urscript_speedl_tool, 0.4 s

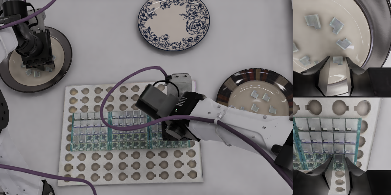R 16 817 220, -1 94 34, 100 1 2, 22. L -363 829 438, -1 95 31, 99 -3 13, 28. Camera 854, -7 93 36, 100 8 0

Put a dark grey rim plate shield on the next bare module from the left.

speedl(in_tool([0.000, 0.000, 0.000, 0.00, 0.00, 0.00]), a=5) # right
rq_move(191) # right
speedl(in_tool([0.000, 0.000, 0.000, 0.00, 0.01, 0.01]), a=5) # left
rq_move(185) # left
